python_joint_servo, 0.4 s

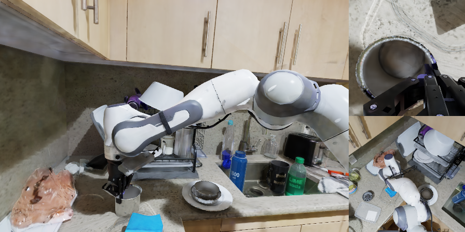R joints -12 45 34 -81 -29 117 17, 700 151 71, -2 -3 -100, -18 98 -3, 4. Camera 189 502 494, 62 -77 -17, -77 -63 6
arm.servo_j([-0.214, 0.788, 0.589, -1.422, -0.512, 2.038, 0.289])
arm.gripper.move(0.004)

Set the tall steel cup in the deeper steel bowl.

arm.servo_j([-0.215, 0.773, 0.594, -1.415, -0.511, 2.033, 0.295])
arm.gripper.move(0.000)
